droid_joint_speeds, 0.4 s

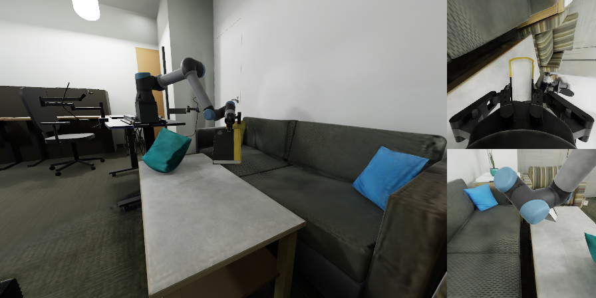R joints -153 -11 71 -174 -138 -31, 708 314 264, 58 -53 -62, 46 -41 79, 44. Camera 1516 -378 422, -76 60 -24, 62 78 0

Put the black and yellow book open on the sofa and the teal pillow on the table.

[0.04, 0.03, 0.11, -0.37, 0.48, -0.58, 0.95]
